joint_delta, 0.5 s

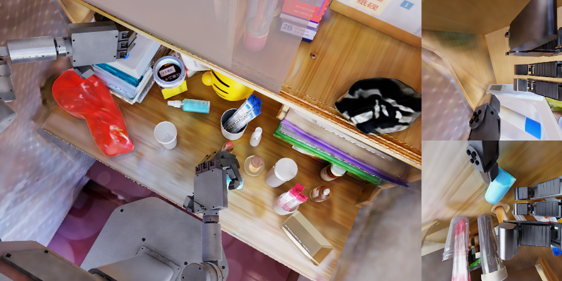R joints -122 119 -129 90 24 4 67, 407 -96 47, 38 -42 -83, -93 -18 -33, 44, tips -61 -65 138, -69 -115 136, -45 -132 134, -6 -90 64. L joints -36 117 -80 119 32 -73 50, 573 357 277, 50 72 -49, 83 -56 3, 41, tips -57 84 127, -62 130 122, -40 156 128, -11 105 33. Camera 247 -128 1093, 23 12 -97, 47 -88 0

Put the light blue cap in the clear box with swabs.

R519478497480513519514503t499500500i500501499m500500500r500500499 L500500500500500500500503t500501499i500500500m500499500r500500500
